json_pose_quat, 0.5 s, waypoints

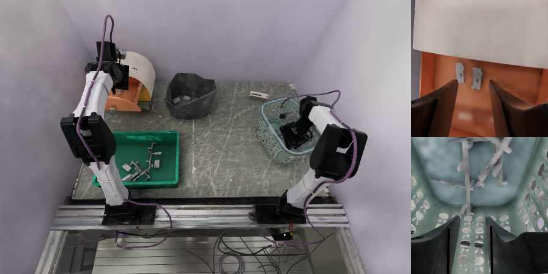R 286 -399 75, 5 4 -100, 34 -94 -2, 38. L 513 390 218, 66 23 -72, 8 -97 -24, 45. Camera -125 37 852, 51 -4 -86, -1 -100 4
{"right": {"position": [0.286, -0.399, 0.075], "rotation": [0.017, -0.984, -0.174, -0.027], "gripper": 0.038}, "left": {"position": [0.513, 0.390, 0.218], "rotation": [0.128, -0.926, 0.005, -0.354], "gripper": 0.045}}

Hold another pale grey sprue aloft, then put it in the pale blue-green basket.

{"right": {"position": [0.289, -0.385, 0.201], "rotation": [0.005, -0.977, -0.193, -0.087]}, "left": {"position": [0.470, 0.352, 0.318], "rotation": [-0.023, -0.904, 0.123, -0.408]}}
